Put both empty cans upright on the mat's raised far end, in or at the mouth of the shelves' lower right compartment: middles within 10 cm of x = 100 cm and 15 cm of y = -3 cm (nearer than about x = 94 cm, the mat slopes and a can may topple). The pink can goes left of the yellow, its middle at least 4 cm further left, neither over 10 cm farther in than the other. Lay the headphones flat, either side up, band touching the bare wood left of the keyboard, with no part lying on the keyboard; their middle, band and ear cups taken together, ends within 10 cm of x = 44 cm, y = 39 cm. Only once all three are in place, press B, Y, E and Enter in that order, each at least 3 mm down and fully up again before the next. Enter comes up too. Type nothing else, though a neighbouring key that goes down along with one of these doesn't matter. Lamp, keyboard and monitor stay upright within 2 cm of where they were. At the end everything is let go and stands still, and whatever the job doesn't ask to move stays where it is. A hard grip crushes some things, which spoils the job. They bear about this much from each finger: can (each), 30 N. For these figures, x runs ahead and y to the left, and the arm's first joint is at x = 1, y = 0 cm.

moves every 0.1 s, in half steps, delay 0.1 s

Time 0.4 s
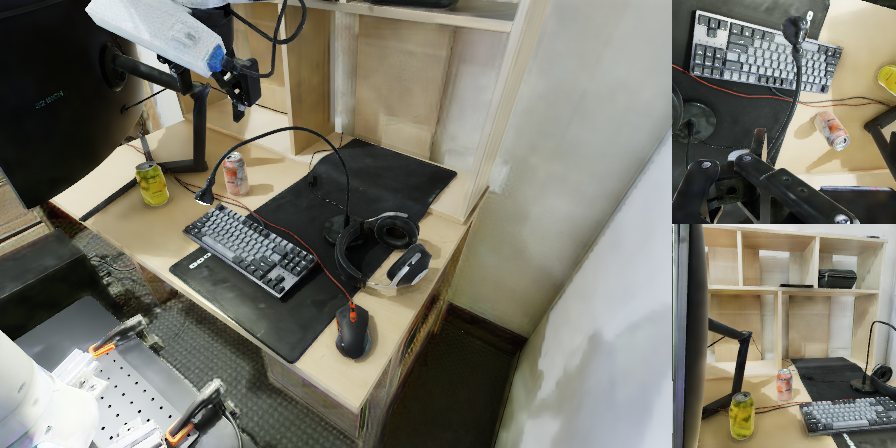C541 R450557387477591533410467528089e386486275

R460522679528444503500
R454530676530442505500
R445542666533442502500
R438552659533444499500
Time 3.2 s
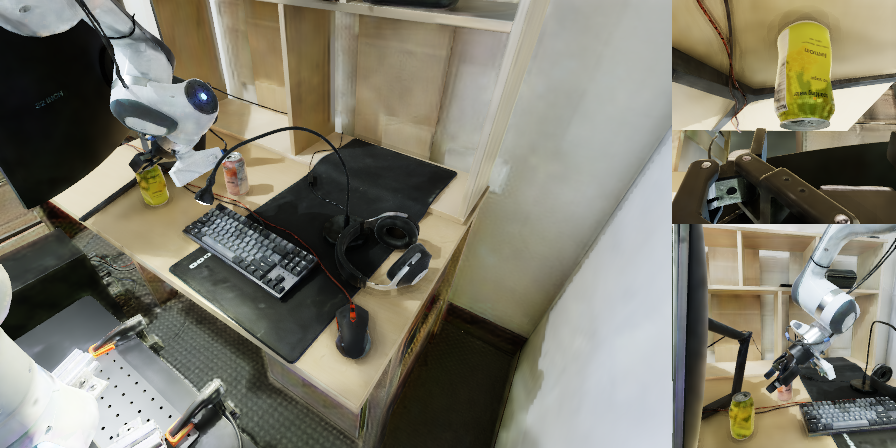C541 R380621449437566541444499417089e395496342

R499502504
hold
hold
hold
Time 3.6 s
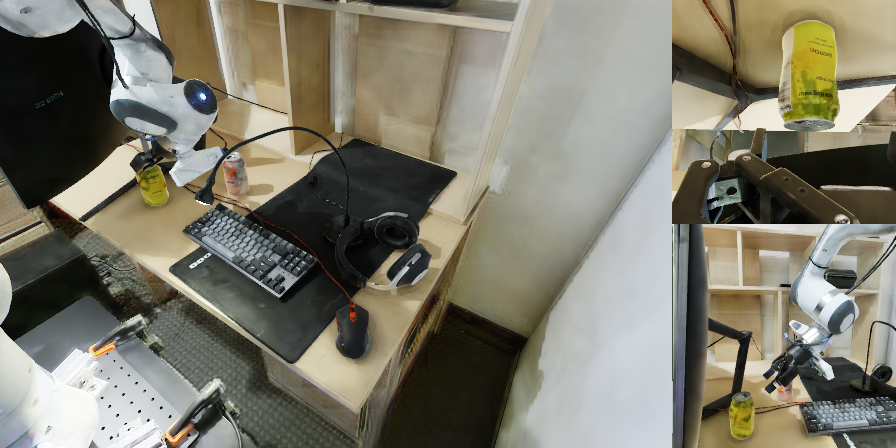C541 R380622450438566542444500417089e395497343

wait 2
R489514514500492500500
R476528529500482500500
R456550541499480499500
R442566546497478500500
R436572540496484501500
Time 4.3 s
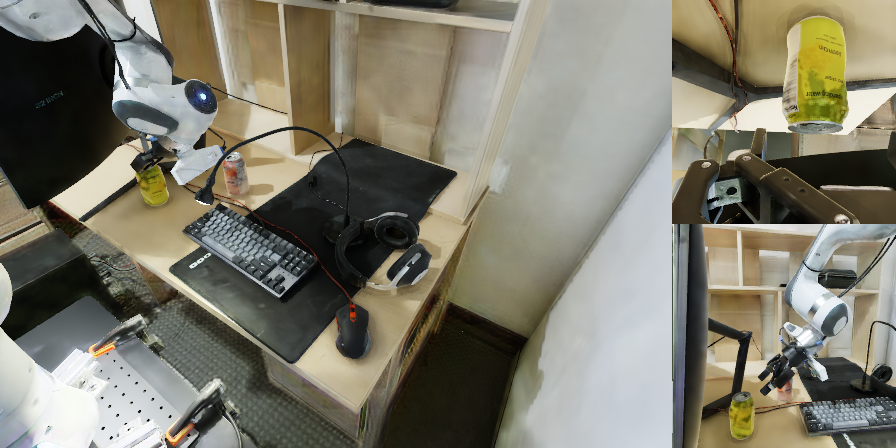C541 R377624454436566539448501414089e394500346

R442570535496488501500
R453558529499492501500
R466546528
R476532524
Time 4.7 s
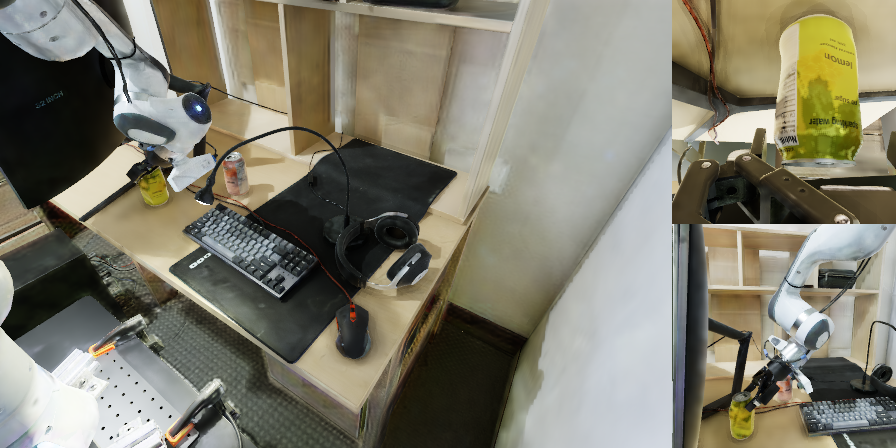C541 R366635458434567534454499411089e392507355

R483522520
R491512514
R498504510
R501500507
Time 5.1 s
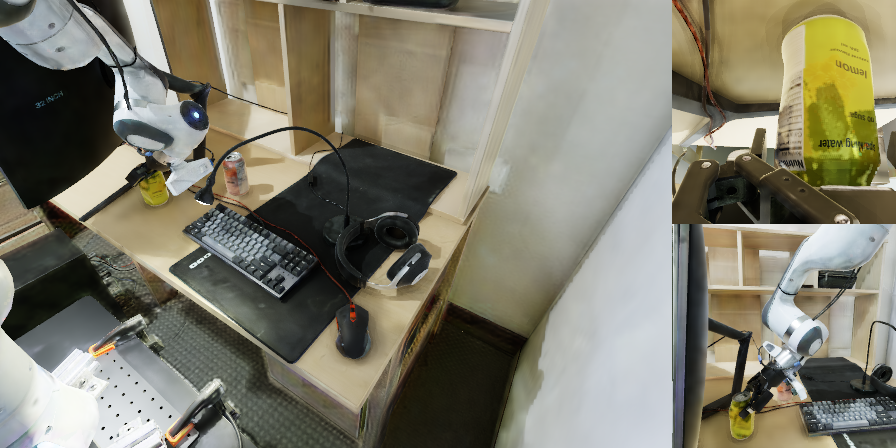C541 R364638460434567534454499411089e391510358

R503498506
R503498503500500500476
R503498503500500500476
R503500500500500500478
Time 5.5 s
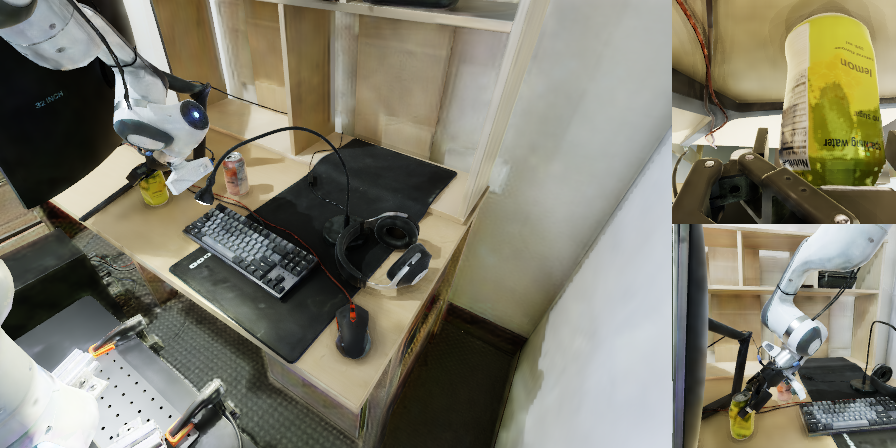C541 R364638461434566534454500411081e391511358

R503500500500500500488
hold
hold
hold
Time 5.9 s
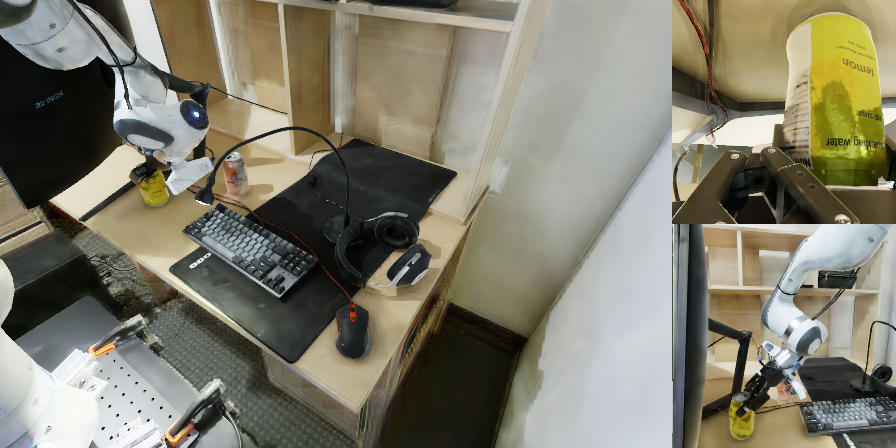C541 R364638461434566534454500411064e391510358

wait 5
R504480499
R506460497
R509440494
R507422490
R504418487
R503422480
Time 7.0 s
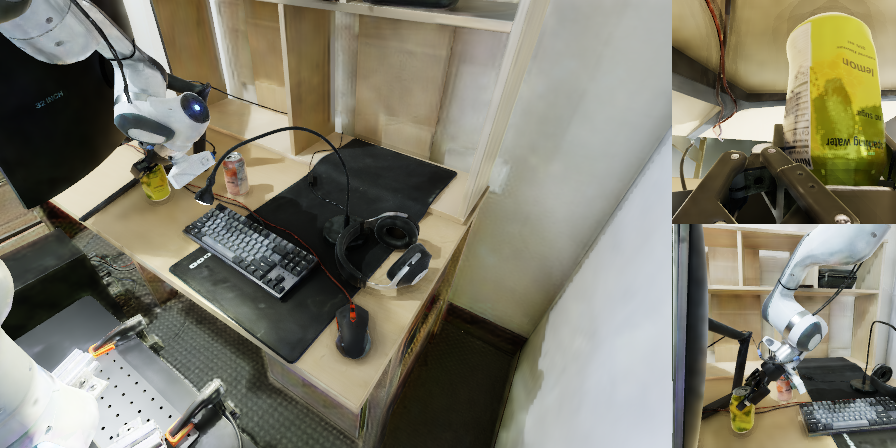C541 R366632463434566536454502411064e392508356

R499436473494500503500
R497450469493500504500
R496464467493500504500
R495474469493498504500
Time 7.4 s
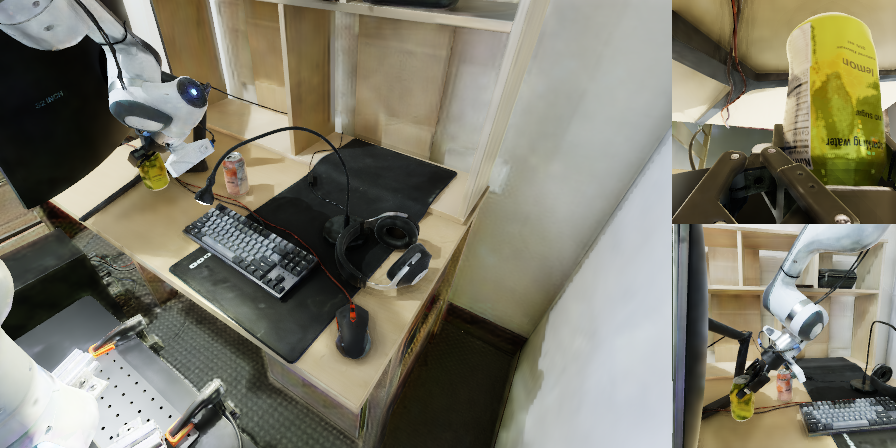C541 R367626464435566537453503412064e392505353

R495480472493498504500
R493482473493498504500
R493482473494498503500
R492480474494498503500
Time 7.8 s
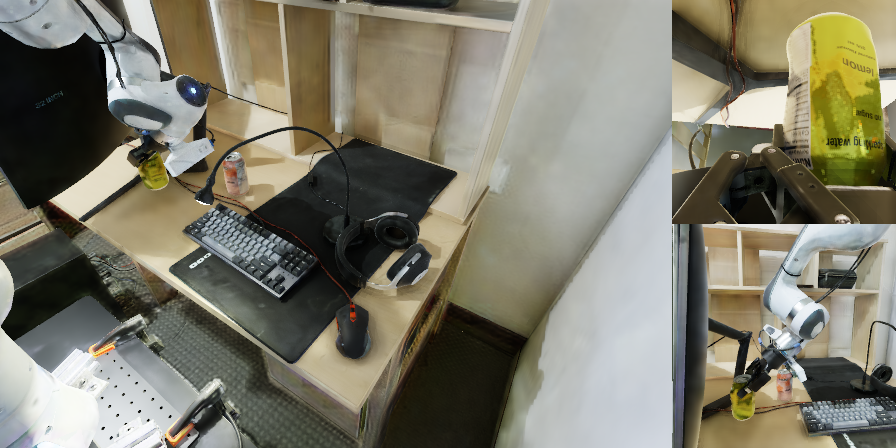C541 R367625463435567536453502412064e392504352

R495480477
R496484484
R497490491
R499498496
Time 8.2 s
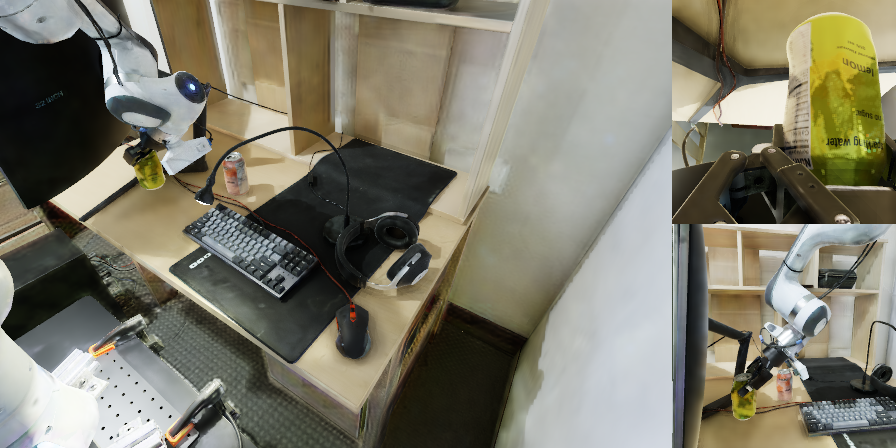C541 R366623460434567535454500411064e392503350

R500504500
R500506503
R499506504
R499504504
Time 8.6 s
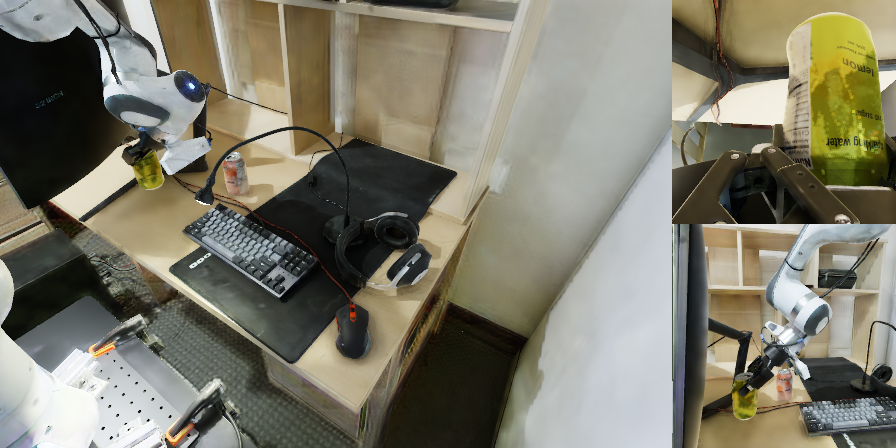C541 R366623459434567534454500411064e392502350

R499504504
R499504504
R500504506
R500504506
R500504506
R500504506
R528494520500510500500
R553482534500520500500
R593466558500536500500
R621450575501548501500
R639440585501556501500
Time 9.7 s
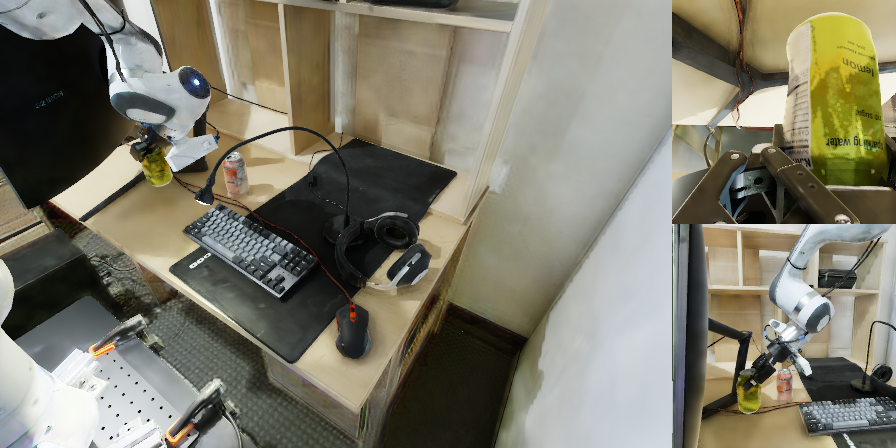C541 R374621464438567539446499416064e393502349

R648432588503560503500
R649430586503562503500
R646430586503564503500
R645432585503564503500
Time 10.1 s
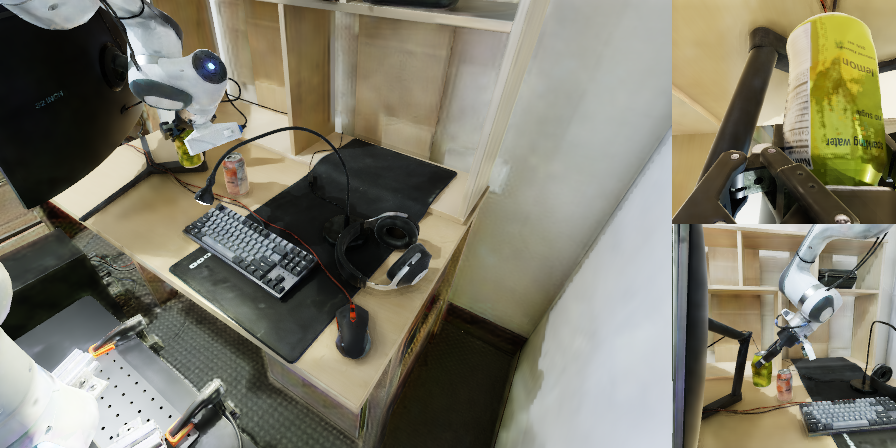C541 R396612476452568556424500435064e395502349

R646434586503564503500
R649440586501564501500
R655448586501566501500
R662462582501566501500
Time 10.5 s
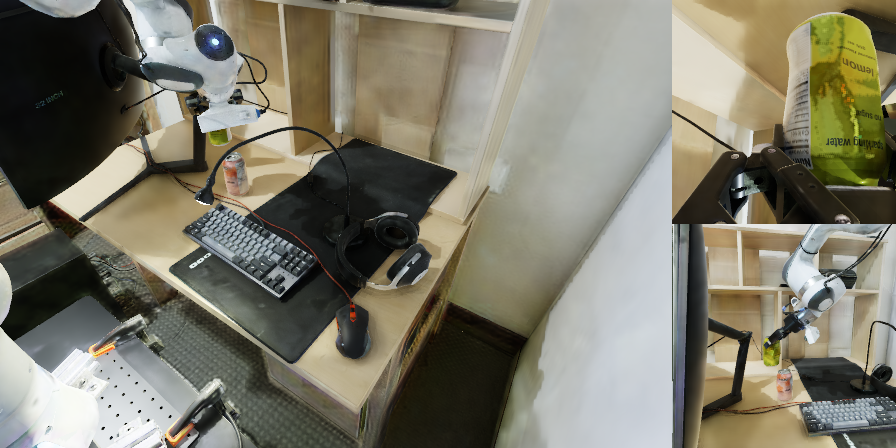C541 R418601487471567568408500461064e396503350

R667472580500566500500
R672486573500564500500
R676494568501564499500
R679510557501564499500
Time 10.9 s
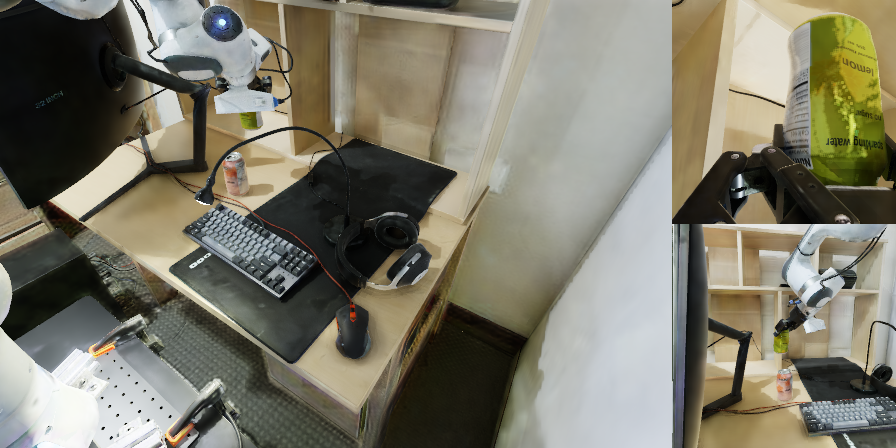C541 R445594497496567574400499496064e398510357

R682520549501564499500
R684538533503562497500
R684550522501558496500
R677566506501554496500
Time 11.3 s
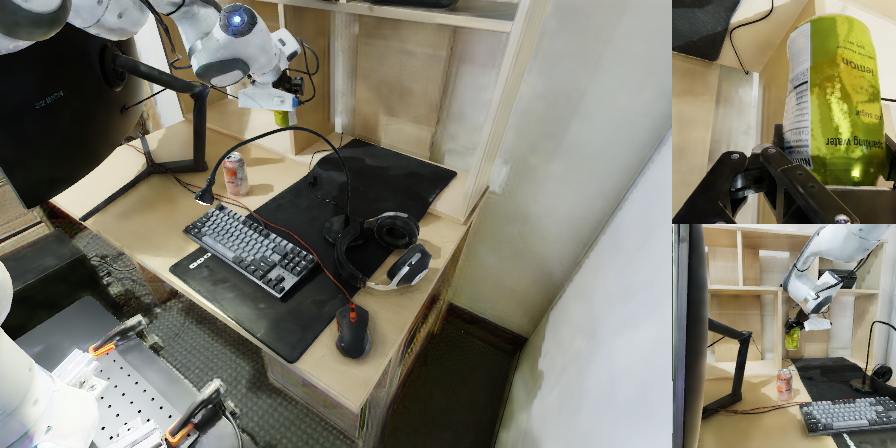C541 R468596501516568572403499523064e400519364

R671576495504552496500
R660580486504548496500
R653582482504544496500
R644576479504538496500
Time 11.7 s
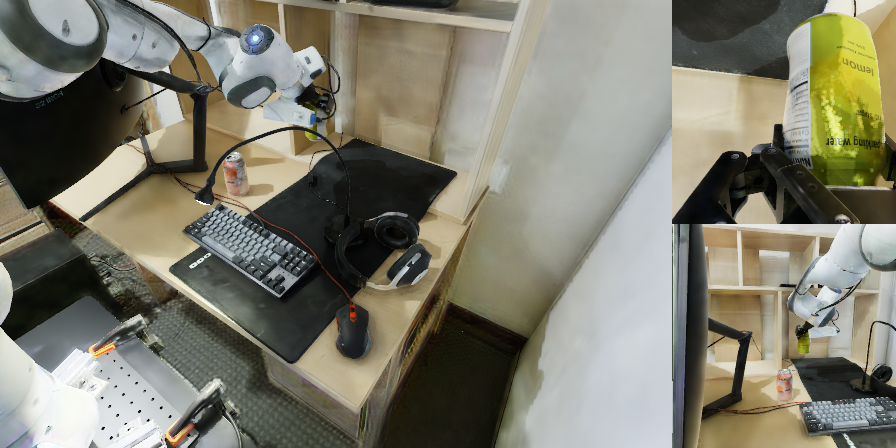C541 R492608497535569564412500548064e403534371

R637570480506536497500
R626564480506532497500
R619558481506530497500
R603554486506526497500
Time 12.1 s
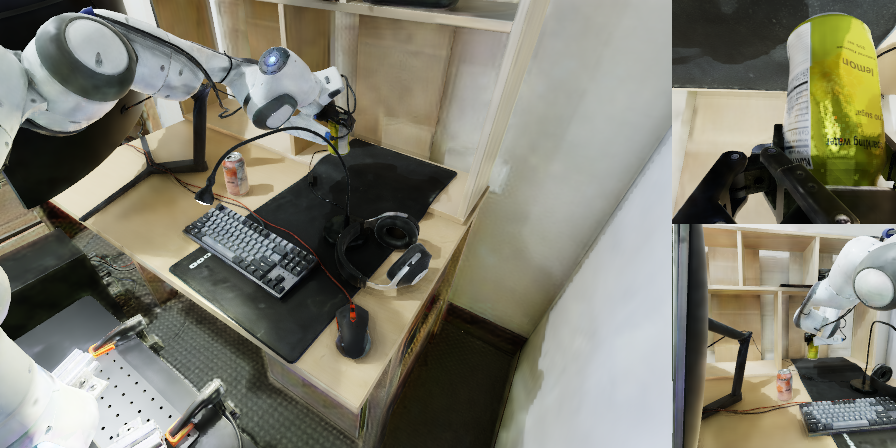C541 R509617493546568557421501562064e408546374

R593552487506522497500
R578552494506516500500
R569552496504512501500
R559552501504510501500
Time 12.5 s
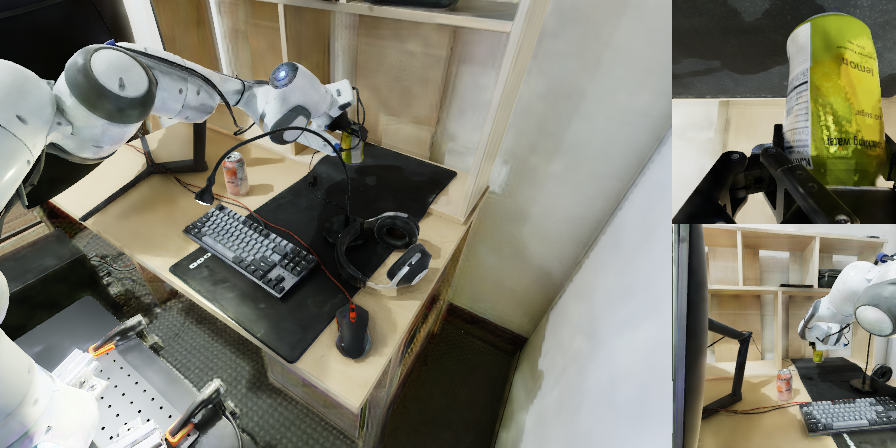C541 R517623492551567554426502568064e411555375

R552552502504506501500
R542548503503504503500
R538542502
R535530499
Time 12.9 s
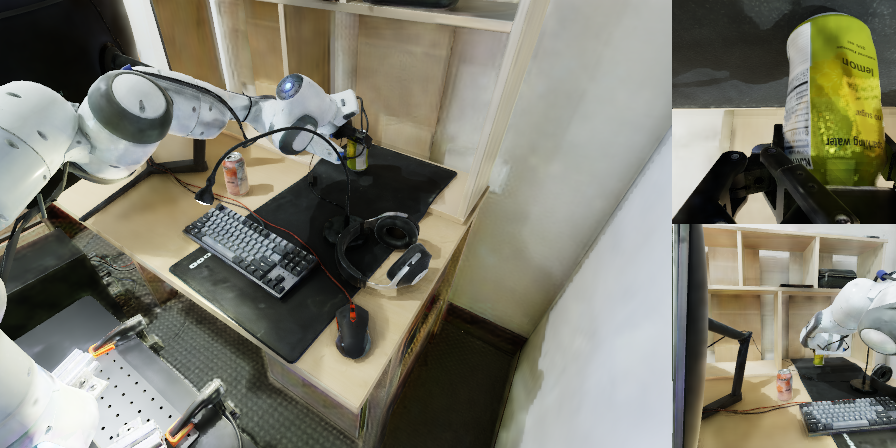C541 R520630494552567553428502569064e416564375

R534518495
R533510490
R531508489503504503500
R531508486503504503500
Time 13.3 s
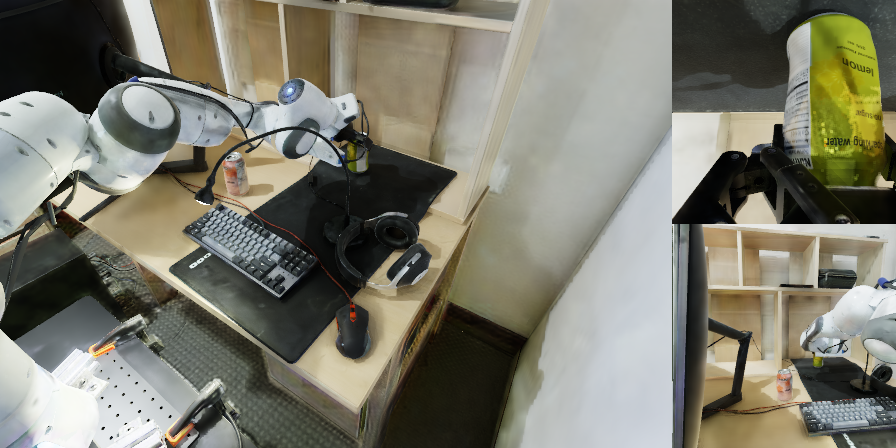C541 R521631495552566553428502569064e417567374

R533508485501504504500
R530508485
R521506490
R507502499
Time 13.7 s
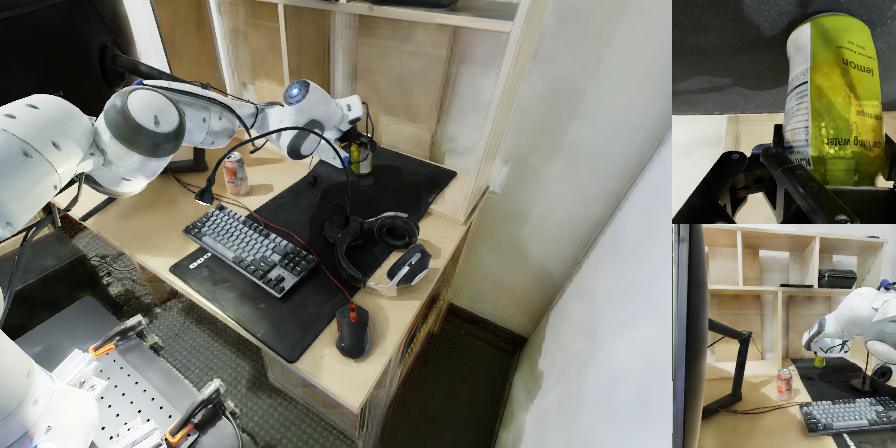C541 R525632493553567553429501570064e420568373

R496502504
R489502506
R490502504
R494502500
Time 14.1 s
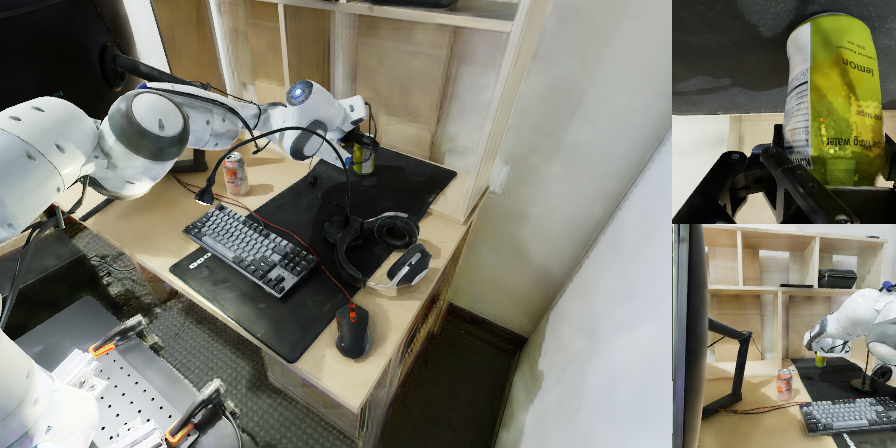C541 R525632493552567553429500570064e421569373

R497502497
R497502497
R497502497
R499502496
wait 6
R499500496500502500512
R499500496500502500512
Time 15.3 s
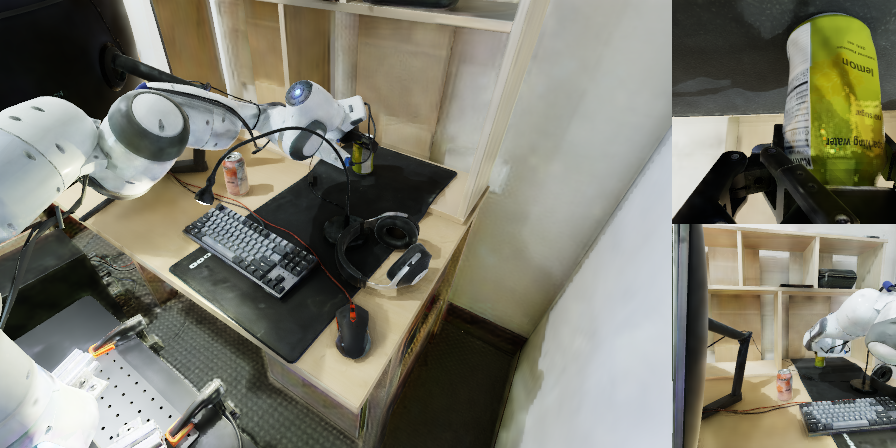C541 R524632493552567553429500570067e420569373

R500498497500500500510
R501490501
R506484503
R506484503
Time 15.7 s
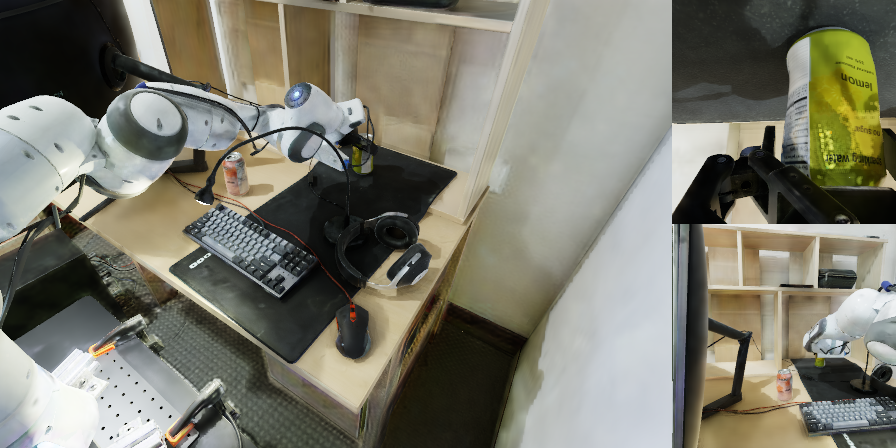C541 R524633493552567553429500570077e420568373

R493476490
R480466477
R461454463
R444444451
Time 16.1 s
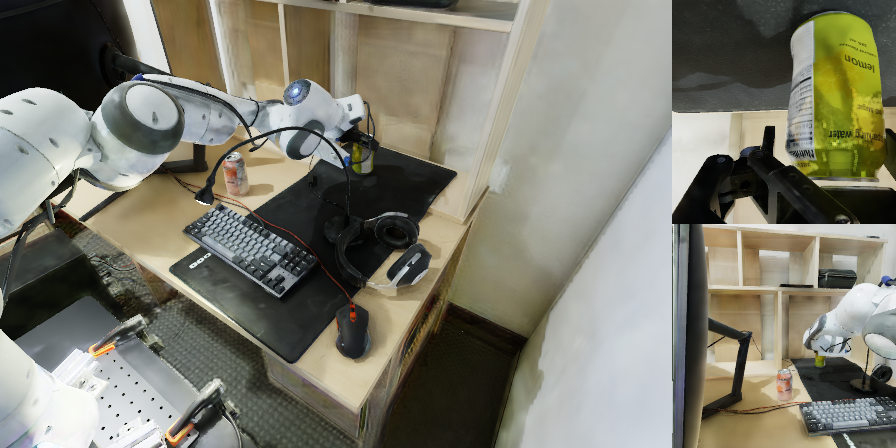C541 R524629492553566554429500570077e418564374

R419442445500498508512
R400442441500496511512
R375452444503490520510
R358458446504486527500
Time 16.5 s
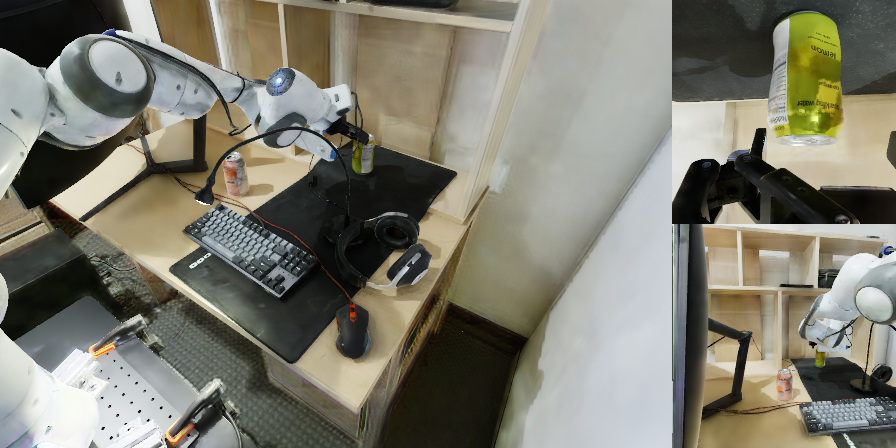C541 R513621488551566556427498569088e410547374

R344462449507482533500
R339458450508480534500
R345456447510480533500
R353456445510478530500
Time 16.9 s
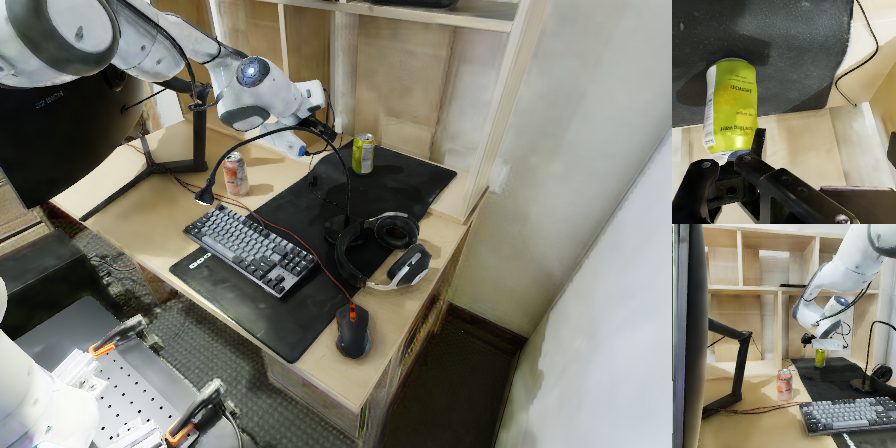C541 R483616485532570564422481559089e406524365

R361466438508474523500
R366476432508470517500
R373492425506462506500
R378502424504456499500
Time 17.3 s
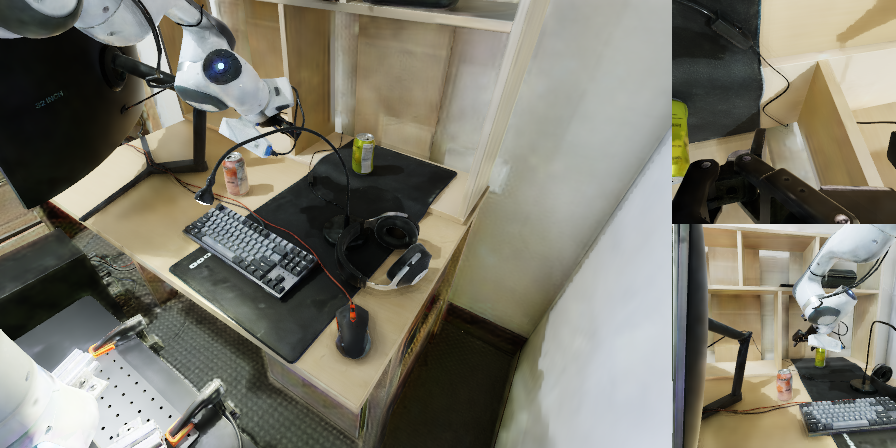C541 R456613478514570570415472544089e405509355

R395512421503452489500
R406516421503452483500
R429520427503456477500
R444520434503460475500
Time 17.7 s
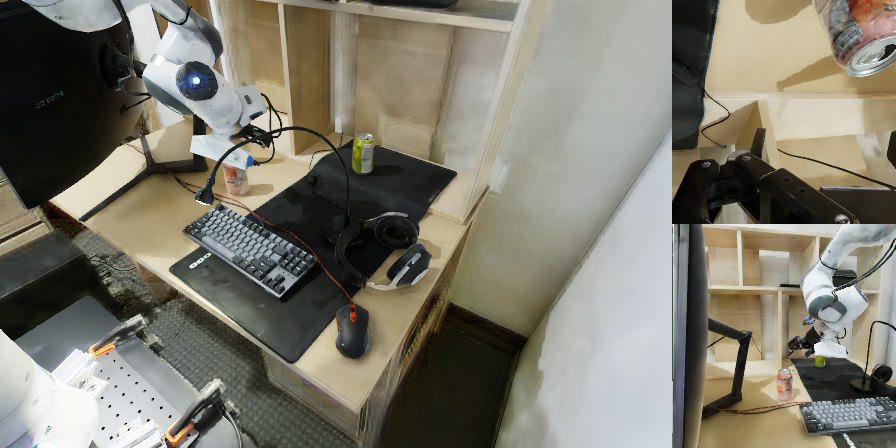C541 R436616467500570572404480519089e402501347

R464516446504466476500
R479514456503470477500
R493508467504478482500
R503506475506482483500
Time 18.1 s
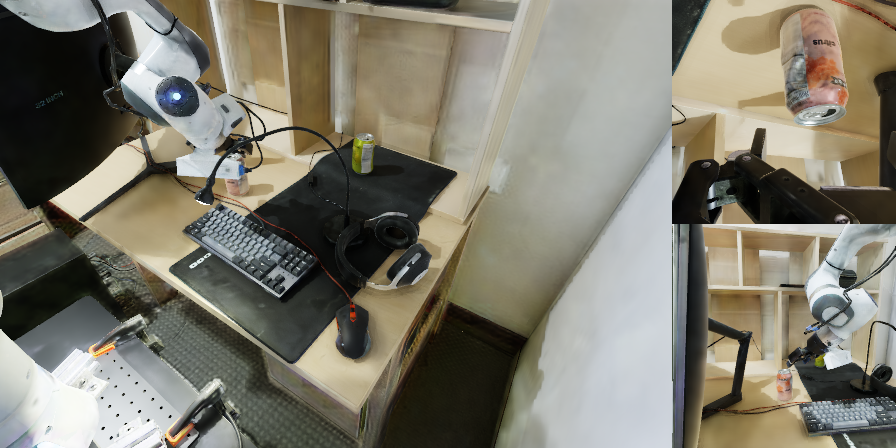C541 R425620459494571570400493498089e399498343

R511502483506488489500
R518498490506494492500
R525494500507500496500
R532490507507504499500
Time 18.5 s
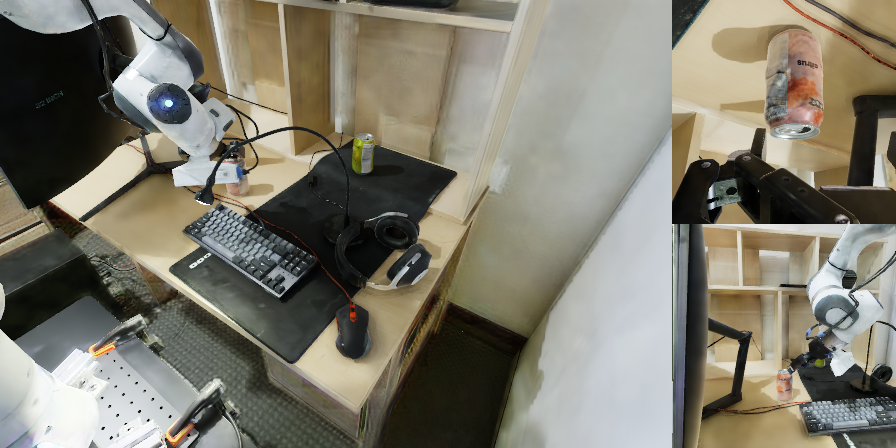C541 R422622455492572569401499489089e398497342

R537490512507506501500
R538490513507508501500
R539490515506508503500
R538490513506508503500
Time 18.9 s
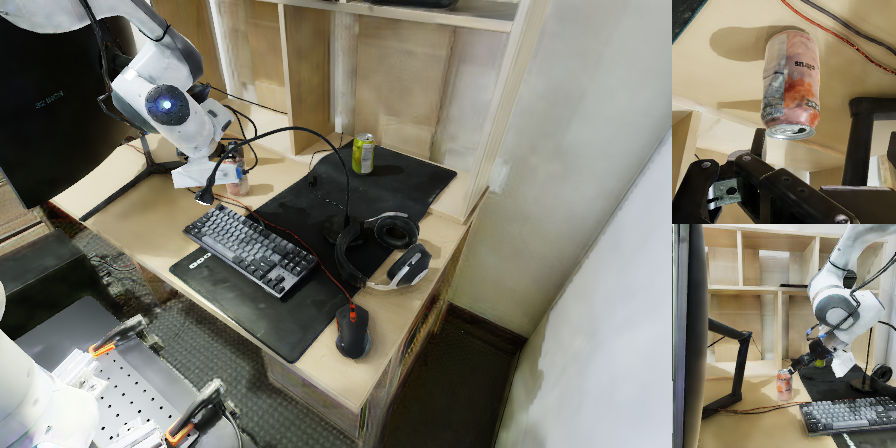C541 R422622455492571570401500488089e398496341

R534492514504508501500
R524494513504506501500
R510496513
R501500510
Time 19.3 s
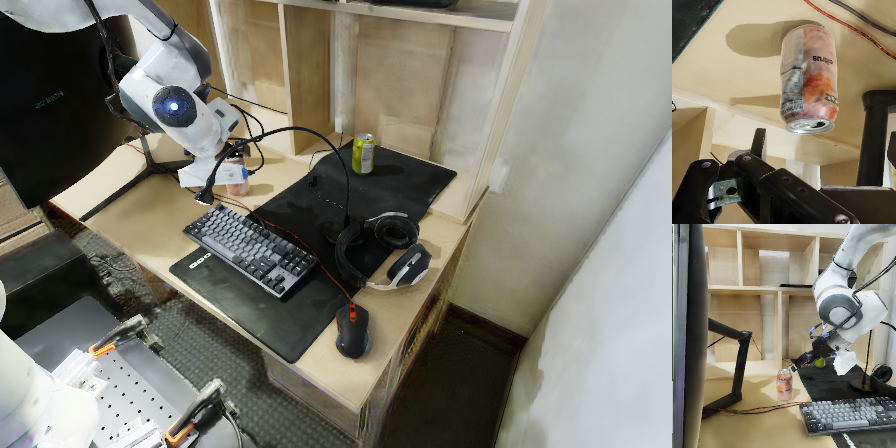C541 R426620456494569572400500492089e398496341

R497504506
R500506503
R501508501
R506508500
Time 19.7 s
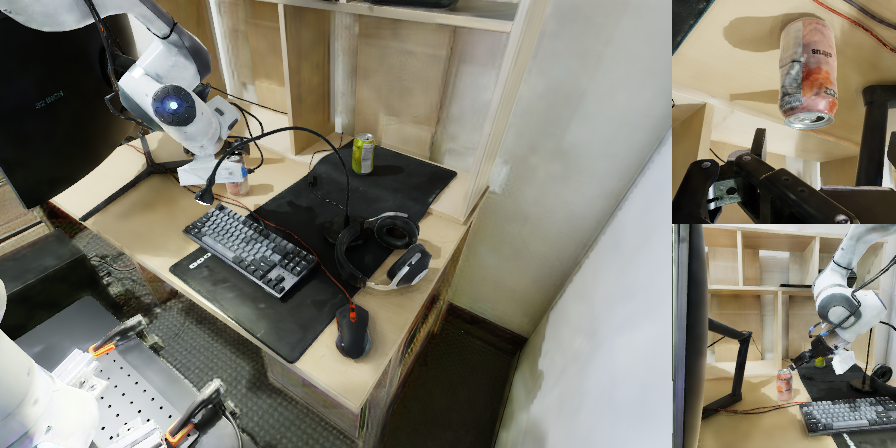C541 R426620456493569572400499491089e398496341

R506508500
R504506501
R503504500
hold
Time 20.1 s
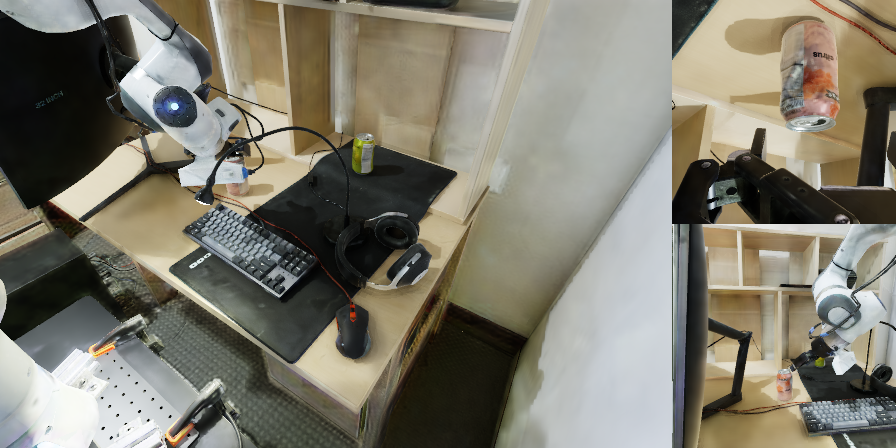C541 R426621456493569572400500491089e398497342

hold
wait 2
R498518518
R498538538
R497556557
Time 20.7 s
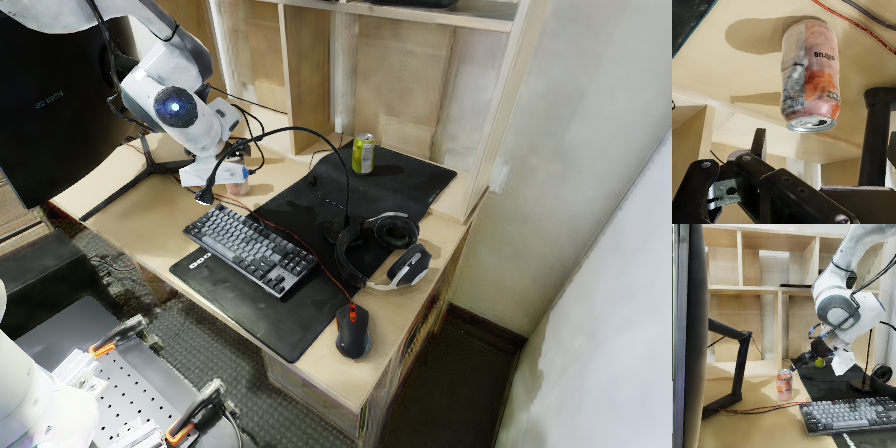C541 R426621458494569572400500492089e398498344

R494572568
R492574569
R494570568
R495558561
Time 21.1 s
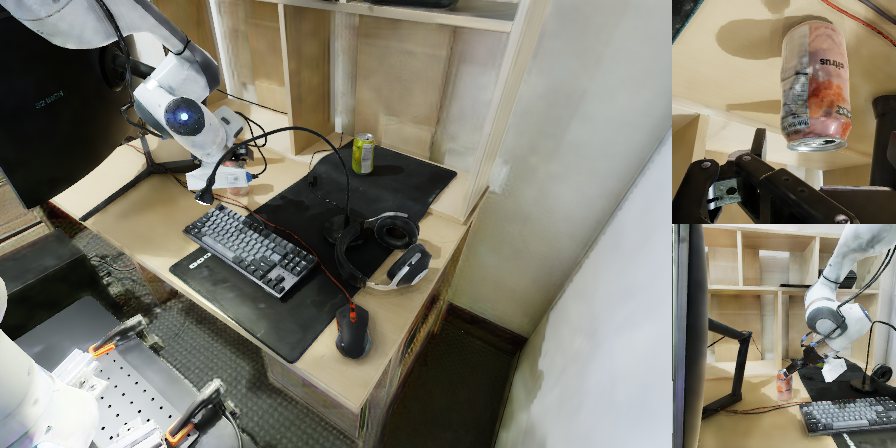C541 R425630465494570572400500491089e399504351

R499546554500502500500
R500532542
R501522533
R501512521
